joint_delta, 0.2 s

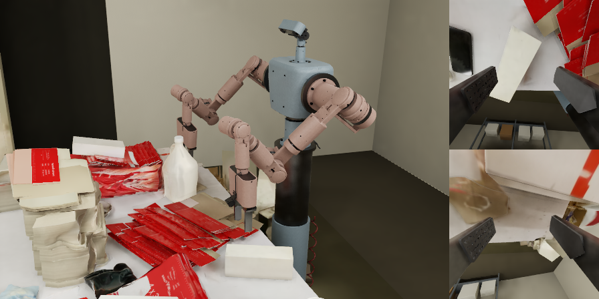R joints -54 70 69 -104 21 136 11, 397 -384 135, -2 -23 -97, 18 -96 23, 82. L joints -128 -107 85 -103 27 139 14, 420 418 182, -2 2 -100, 0 -100 -2, 82. Camera 947 1676 941, -32 -88 -34, -94 34 0

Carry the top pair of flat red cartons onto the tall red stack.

R500527395496450492511500 L504500500496501500501500
